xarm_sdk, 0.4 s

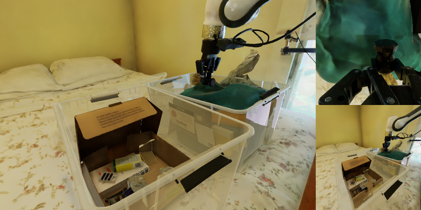R 586 104 215, 10 -3 -99, 6 100 -2, 36. Camera 164 747 422, 69 -60 -40, -66 -75 -2
arm.set_servo_cartesian([586.5, 104.0, 214.7, -178.9, 5.9, 176.7])
arm.set_gripper_position(347)

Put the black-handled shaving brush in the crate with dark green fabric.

arm.set_servo_cartesian([581.3, 103.9, 196.9, -180.0, 5.8, 178.1])
arm.set_gripper_position(8)
